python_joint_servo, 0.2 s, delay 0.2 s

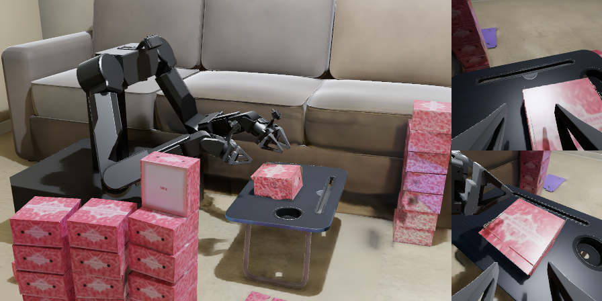R joints -23 24 38 -106 -30 -7 45, 478 -58 386, 73 51 -45, 58 -81 3, 54. L joints 29 -9 -30 90 17 16 -50, 578 79 389, 85 -22 -48, -24 -97 1, 55. Camera 992 -1665 1029, -32 88 -34, 94 34 0
right.servo_j([-0.401, 0.423, 0.663, -1.850, -0.529, -0.119, 0.778])
right.gripper.move(0.054)
left.servo_j([0.508, -0.154, -0.516, 1.567, 0.298, 0.283, -0.867])
left.gripper.move(0.055)

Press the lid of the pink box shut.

right.gripper.move(0.055)
left.servo_j([0.494, -0.170, -0.508, 1.638, 0.289, 0.295, -0.876])
